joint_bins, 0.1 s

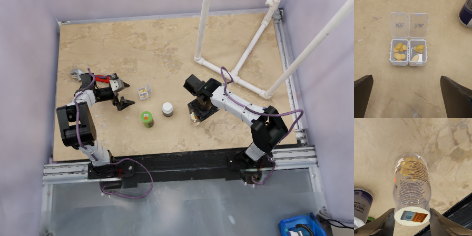R joints 42 94 70 -64 0 101, 198 -77 94, 1 1 -100, -85 -52 -1, 39. L joints 9 102 50 -20 69 71, 332 211 57, 25 -90 -35, -96 -27 2, 83. Camera -123 19 1215, 27 -1 -96, -6 -100 -1

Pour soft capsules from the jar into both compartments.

128 128 128 130 128 127 203 128 129 129 127 128 128 242
